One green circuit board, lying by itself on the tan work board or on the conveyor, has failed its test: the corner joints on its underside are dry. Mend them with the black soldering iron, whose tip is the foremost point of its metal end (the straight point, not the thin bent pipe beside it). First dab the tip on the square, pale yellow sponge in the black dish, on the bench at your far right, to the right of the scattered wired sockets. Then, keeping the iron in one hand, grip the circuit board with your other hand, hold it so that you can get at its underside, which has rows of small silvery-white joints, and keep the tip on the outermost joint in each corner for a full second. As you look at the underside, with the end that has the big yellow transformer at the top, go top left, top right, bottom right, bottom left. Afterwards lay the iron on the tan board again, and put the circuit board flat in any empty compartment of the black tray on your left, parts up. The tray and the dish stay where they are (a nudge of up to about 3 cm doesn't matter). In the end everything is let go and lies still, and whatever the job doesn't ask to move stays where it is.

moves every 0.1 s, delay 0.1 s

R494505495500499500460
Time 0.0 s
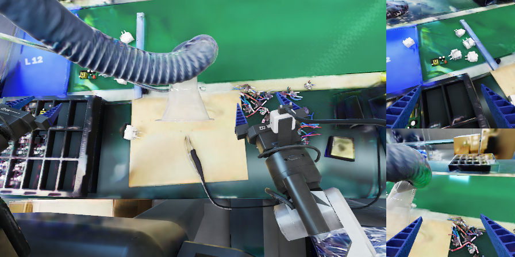C576 R523632295474527593597504525104e552583169 L367632301523558578596501472103e345607184

R487510491500498500460
R475519482500496500461
R466525475500495500480
R460529470497495500492
R457529469496495499500
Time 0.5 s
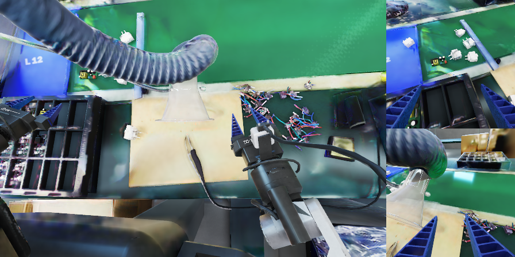C576 R512640287469528591595502532051e547586165 L367632301523558578596501472103e345607184

R454527469496495498500
R453526468495495498500
R453524468494496498500
R454524468493496498500
R459521473494497498500
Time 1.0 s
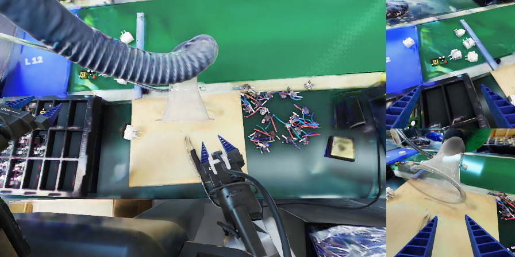C576 R488655270462537585591500541050e536590158 L367632301523558578596501472103e345607184

R465518477494498497500
R477515484495499498500
R485510491497499500500
R494506496
R498502499
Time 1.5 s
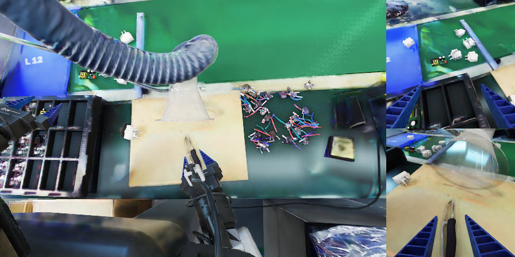C576 R475662261461545580590500544050e527593154 L367632301523558578596501472103e345607184

hold
hold
R501507498
R502515496
R503522495
R503526495
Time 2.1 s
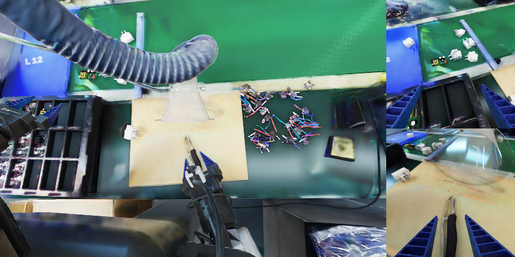C576 R476667260461545580590500544050e526594154 L367632301523558578596501472103e345607184

R501521497
R500515499
R500510500
R500510500
R499505500500501500460
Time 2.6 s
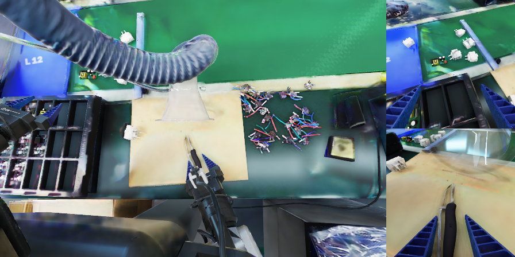C576 R477675259461546580590500544050e525597156 L367632301523558578596501472103e345607184

R499501500500501500460
R500500500500500500464
R500500500500500500481
R500500500500500500481
R500500500500500500482
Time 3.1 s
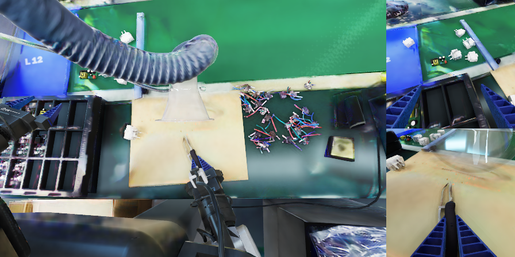C576 R476676259461546580590500543019e524598156 L367632301523558578596501472103e345607184

hold
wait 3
R504491500
R507482499499502500490
R527476498496507502490
R545474497494512503490
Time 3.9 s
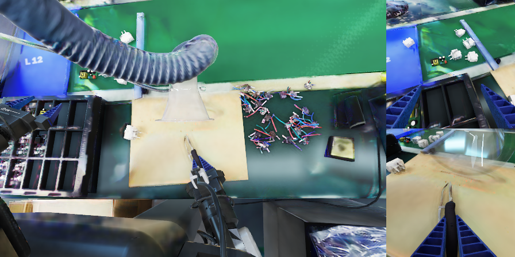C576 R479672259463547580591502541019e526594154 L367632301523558578596501472103e345607184

R558479496494514502490
R562484495493516503490
R565488495492516502490
R564489495492516502490
R564490495492516502490 L499505507499499500460
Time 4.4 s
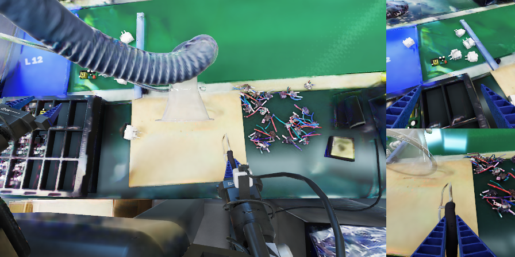C576 R510663256483557581599512512019e531578150 L367632301523558578596501472103e345607185

R565490495491516502490 L497510515499498500460
R565490495491516502490 L495517528498496500460
R564489495492516501490 L494523539497494499464
R565490494491516501490 L494526547497493499477
R566491493491517501490 L493529550497491500492
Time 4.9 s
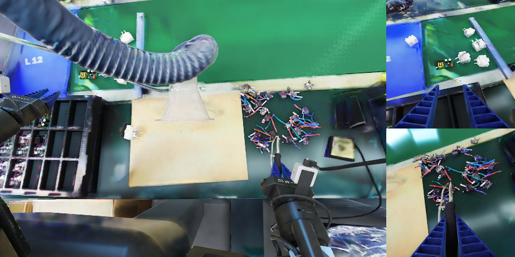C576 R543659253504569572596517479019e539566152 L364640314516560578598500479039e346612198

R566492494491517501490 L495531550495491500500
R565493493491516502490 L497531549494492500500
R559497494491514501490 L497530539492493501500
R552501494492513500490 L499531529490495500500
R533507497496508500490 L500524518492497500500
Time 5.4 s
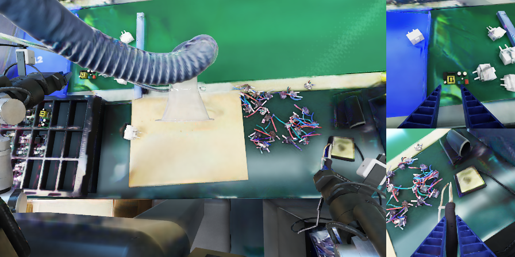C576 R575657250520581556585515449019e551556162 L360656337504569573600500494035e352618223

R518511500498504500490 L500518509493498500500
R506508500 L500510503496500500500
R502502501 L500503501
hold
hold
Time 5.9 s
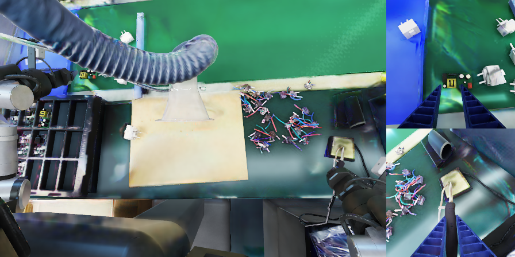C576 R582660249523583552581513443019e554556165 L360662341503574567600500496035e354617231

hold
hold
hold
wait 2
R501506499 L501507501493500501500
R501512499 L501513502487499501500
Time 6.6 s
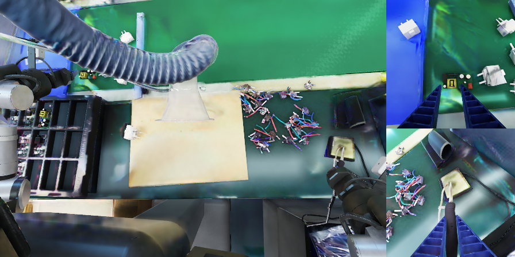C576 R582660249523583552581513443019e554557166 L360663341503576566600500496035e355616233

R501511499 L502518505487499500500
R500508500 L501526505487500500500
R500504500 L501524504491500500500
R500502499 L502518504
L502510502
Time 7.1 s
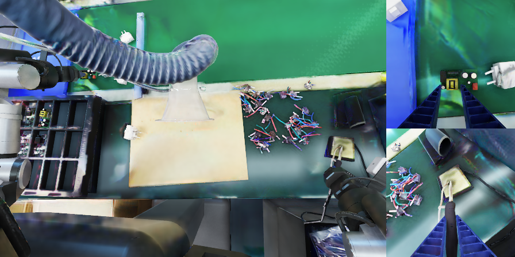C576 R582664249522582552581513444019e555560166 L360674343502587550600500496035e357612245

L501503500
hold
hold
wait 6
R495492500501498500490 L500500500501500500465
R490483501503496500490 L500500500500500500465
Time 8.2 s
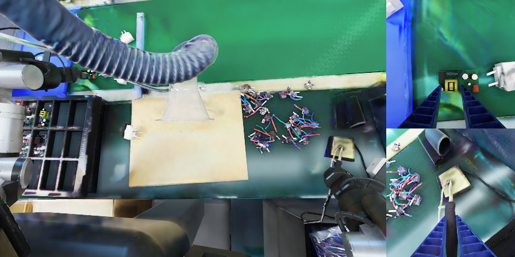C576 R582664249522582552582513444019e554560165 L361675343502587550600500496028e358612245

R469480506509488499490 L500501499499500500480
R450483508514481499490 L500501499500500500481
R437490507515477501490 L500491497503500500481
R434494506515475501490 L500480495506500499490
R433498506515474502490 L500461490511501497490
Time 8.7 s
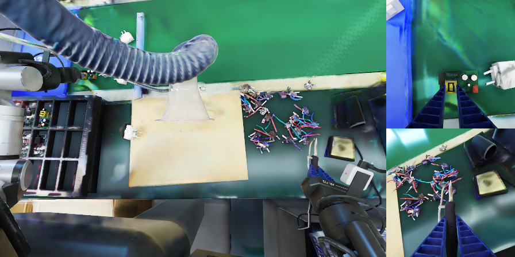C576 R564657251508571570593520469019e550554160 L361674343503586551600499496020e358613244

R433499506515473502490 L502448483514502495490
R434500506514473501490 L507445474514504491490
R435499506513472502490 L513446467513505487490
R435498507513471502490 L517454458509508482490
R435498507513471502490 L522462452507510479490
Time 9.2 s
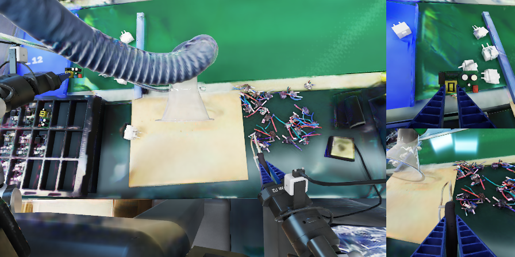C576 R525656254463549579593522530019e556559169 L367648329522570568597482487020e350616222

R434497507513471502490 L524474449503510478490
R435497507513471502490 L530482448500512476490
R435495507512470502490 L533490448498513476490
R435494507511470502490 L535496448497513476490
R436492508510471502490 L538500449495513476490
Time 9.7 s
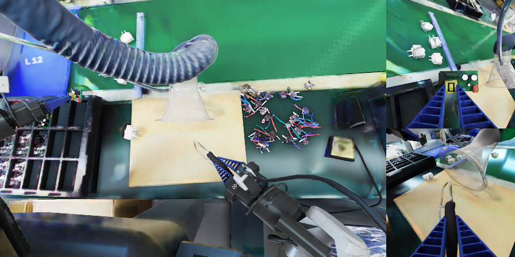C576 R494655256427533559566514574019e564572184 L382636305561550562578447467020e349616202

R436491508509472501490 L539502451494512477490
R444490507508476500490 L543504453495512478490
R450488507506481501490 L545506453495512479490
R464490505504489501490 L547506455495511481490
R476491504503494501490 L548505457495510482490
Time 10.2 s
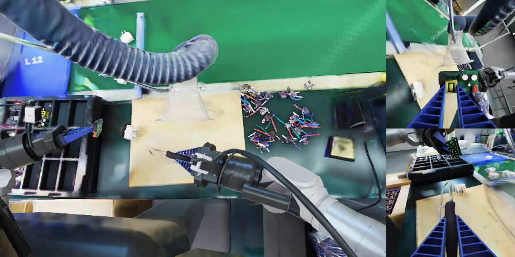C576 R462652259406526524525502597019e565584209 L407637277590520539536417458020e361620190

R488495501 L545503464496508486490
R495495501 L540503471497505491490e511497483
R499497500 L530501480499503495490e501494485
R499497500 L521501485499502498490
R499497500 L510500493
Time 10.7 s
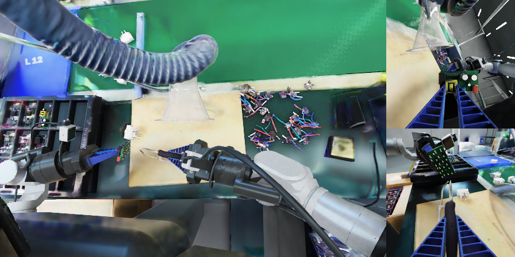C576 R458651260405525521521500598019e564586213 L427639262596504528516410460020e369621183

R499497500 L503499498
R499498500
hold
hold
hold
R495497501
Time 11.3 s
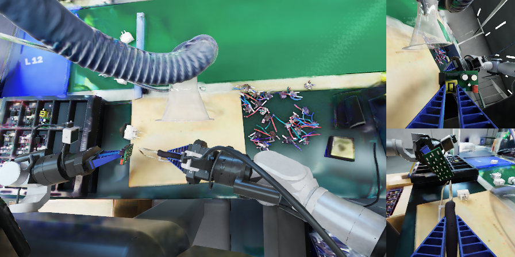C576 R458650260405525520521500598019e564586213 L429639261596504528515410460020e370620181

R489495502
R490497501
R493500500
R495503500
R495503500
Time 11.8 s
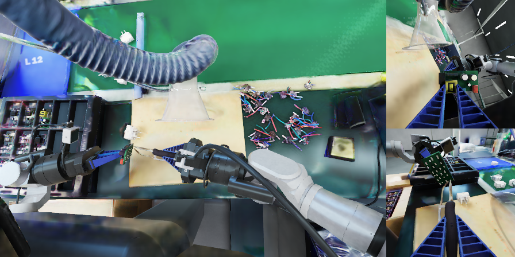C576 R454649260405525520521500598019e564587214 L429639261596504528515410459020e370620181

R497502500
R498501500
hold
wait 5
R501500499
R503500499
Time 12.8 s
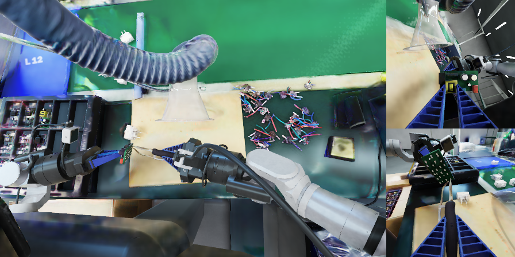C576 R454650261405525520521500598019e563588215 L429639261596504528515410459020e370620181

R503499499
R502498500
R500498501
R498498501
R498498501
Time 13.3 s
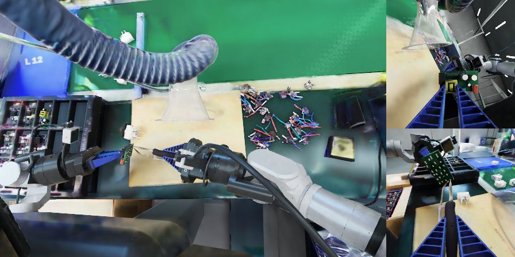C576 R454650261405525520521500598019e563587215 L429639261596504528515410459020e370620181

hold
hold
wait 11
R502500499
R505501498
R505504492
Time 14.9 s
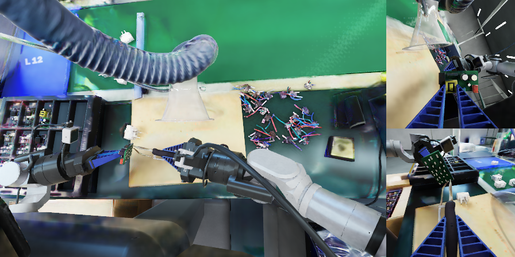C576 R454649261405525520521500598019e563587214 L429639261596504528515410459021e370620181

R503508486
R499509484
R495507484
R495504490
R495502497
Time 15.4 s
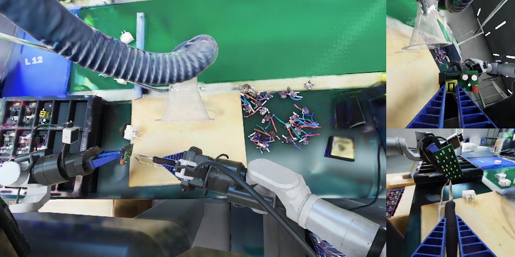C576 R454652254405524520521500598019e563588211 L429639260596504528515410459021e370620181

R496501500
R496500500
hold
hold
hold
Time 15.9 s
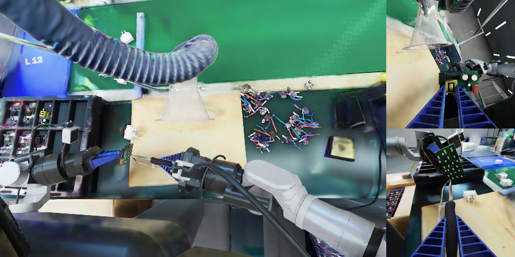C576 R452652254405525520521500598019e563589211 L429639261596504528515410459021e370620181

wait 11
R503500499
R506501499
R508495496
R510489495
R509479491
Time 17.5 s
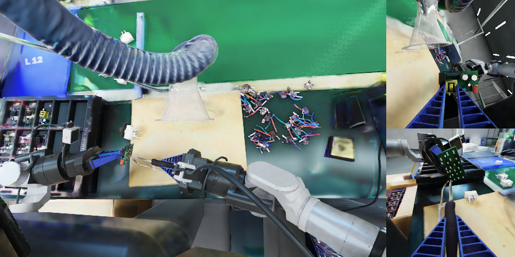C576 R453650253405524520521501598019e564587209 L429639260596504528515410459021e370620181

R508471489
R505475490
R503482493
R501491498
R498498501
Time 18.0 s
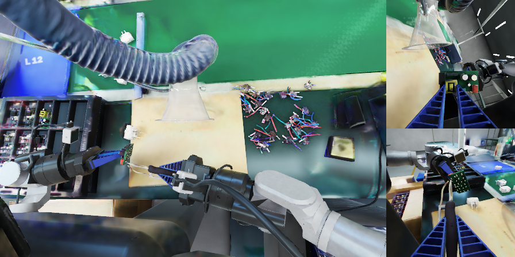C576 R455638248405524520521501598019e567577206 L429639261596504528515410459021e370620181

R498501502
R498500502
hold
hold
hold
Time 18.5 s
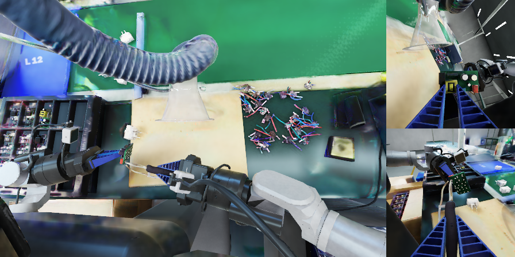C576 R454638248405525520521501598019e567576207 L429639261596504528515410459021e370620181

hold
R501501500
R503501500
R503501501
R502502502
R500502502
R499501501
hold
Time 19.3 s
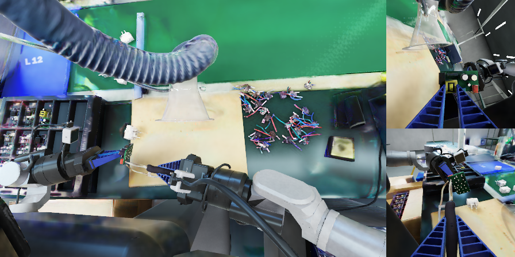C576 R454638248405525520521500598019e567577207 L429639261596504528515410460021e370620181

hold
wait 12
R503501500
R506501499
R509500505
R511499511
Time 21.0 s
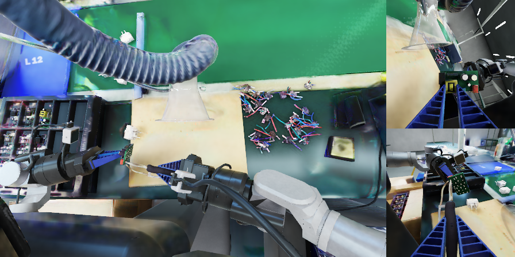C576 R455637249405524520521501598019e567576207 L429639260596504528515410459020e370620181

R509499515
R507498515
R503499509
R499501504
R498501502
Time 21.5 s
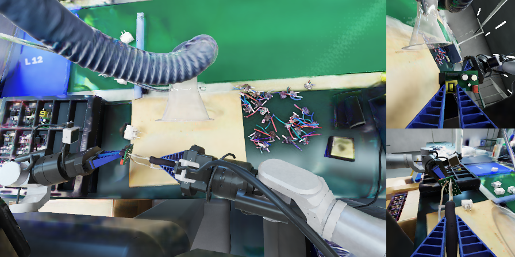C576 R457636254405524520521500598019e568574209 L429639260596504527515410459020e370620181

R497500501
hold
hold
hold
hold
